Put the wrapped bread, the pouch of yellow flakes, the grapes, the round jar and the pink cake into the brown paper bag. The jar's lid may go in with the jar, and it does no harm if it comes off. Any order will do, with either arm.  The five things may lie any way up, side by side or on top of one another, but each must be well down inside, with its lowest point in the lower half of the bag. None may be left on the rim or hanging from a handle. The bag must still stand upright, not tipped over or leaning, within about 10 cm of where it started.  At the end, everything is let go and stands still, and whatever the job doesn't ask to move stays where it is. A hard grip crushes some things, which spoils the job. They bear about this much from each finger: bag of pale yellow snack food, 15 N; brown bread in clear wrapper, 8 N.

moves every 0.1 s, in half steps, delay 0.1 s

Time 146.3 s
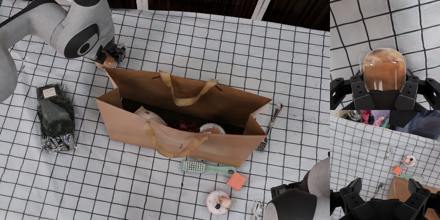C573 R569702265500600500400500493085e543621149 L452778380500600500408500540060e397674282

hold
R488520500500494500500 L500484500
R476540501500488500500 L500466500
R460564501500480500500 L500446500
R448580505502474500500 L499430496
R440588506502470500500 L501422494
R452570506502476500500 L501440492
R455570508500476500500 L506436485496498501500
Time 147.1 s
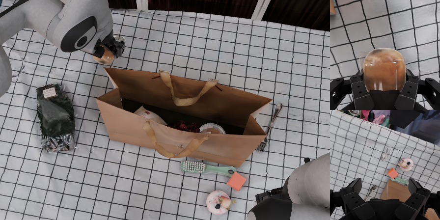C573 R562712265500600500402500482085e545621149 L452768381500600501408500540060e397670281

R453572512500474500500 L509432479494496499500
R447582513500470500500 L515422474492494499500
R455570514498476500500 L511436478494494499500
R453576512498476500500 L513430476494494499500
R451578515498474500500 L516426472494492499500
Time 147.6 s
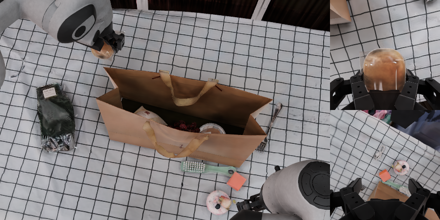C573 R554725264500600501405501468085e548619152 L454754379499600499408500539060e397662278

R448586515498470500500 L520418467492492499500
R455572512496476501500 L515434474494492499500e498474486
R453576510496476501500 L515430474494492499500e500472486
R451580513496474501500 L518426471494492499500
R445590513496470501500 L520420469492492497500
